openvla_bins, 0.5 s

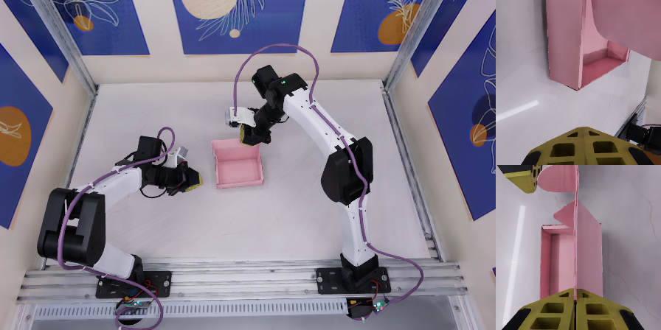R -13 -72 950, -56 50 67, -10 -84 54, 1. L -145 53 981, 77 16 62, 62 -45 -65, 0. Camera 955, 0 -51 -86

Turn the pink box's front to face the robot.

129 128 126 128 128 128 0 129 128 128 128 128 128 0
